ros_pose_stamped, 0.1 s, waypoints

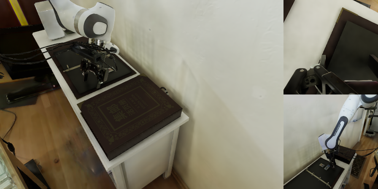R 477 52 17, -43 1 -90, -21 97 11, 76. Camera 182 -589 570, 50 52 -69, 70 -72 -3
pose: {position: {x: 0.4774, y: 0.0515, z: 0.0174}, orientation: {x: 0.116, y: -0.968, z: -0.032, w: 0.218}}
gripper: {position: 0.0763}

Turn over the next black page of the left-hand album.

pose: {position: {x: 0.4806, y: 0.0536, z: 0.0063}, orientation: {x: 0.116, y: -0.969, z: -0.036, w: 0.216}}
gripper: {position: 0.0757}
